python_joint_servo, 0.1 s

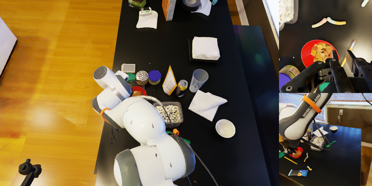R joints 17 43 20 -90 -38 126 30, 609 345 147, 16 -22 -96, -43 86 -27, 21. Camera 183 132 1138, 44 13 -89, 29 -96 0
arm.servo_j([0.303, 0.752, 0.355, -1.575, -0.661, 2.199, 0.524])
arm.gripper.move(0.021)

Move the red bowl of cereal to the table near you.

arm.servo_j([0.365, 0.901, 0.325, -1.364, -0.692, 2.114, 0.455])
